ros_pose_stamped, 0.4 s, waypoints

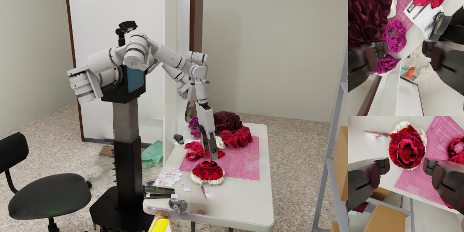R 617 -205 143, 15 9 -99, -53 85 0, 101. L 378 292 129, -17 14 -98, -69 -72 2, 102. Camera 955 -1672 900, -33 88 -34, 94 35 0
right_pose: {position: {x: 0.6173, y: -0.2050, z: 0.1426}, orientation: {x: -0.277, y: 0.957, z: 0.021, w: 0.082}}
right_gripper: {position: 0.1010}
left_pose: {position: {x: 0.3777, y: 0.2923, z: 0.1289}, orientation: {x: -0.922, y: 0.372, z: 0.106, w: 0.030}}
left_gripper: {position: 0.1020}

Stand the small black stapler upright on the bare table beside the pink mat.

right_pose: {position: {x: 0.6174, y: -0.2050, z: 0.1426}, orientation: {x: -0.277, y: 0.957, z: 0.022, w: 0.082}}
left_pose: {position: {x: 0.3043, y: 0.1818, z: 0.0807}, orientation: {x: -0.905, y: 0.412, z: 0.097, w: 0.041}}
